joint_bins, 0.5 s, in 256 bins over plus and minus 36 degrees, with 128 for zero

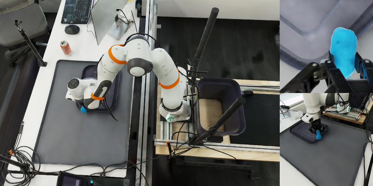R joints -11 26 14 -123 -12 148 -27, -37 570 62, 1 -1 -100, -77 -64 0, 36. Camera -618 160 1478, 45 3 -89, 7 -100 0

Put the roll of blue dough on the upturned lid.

124 119 117 111 135 138 146 0
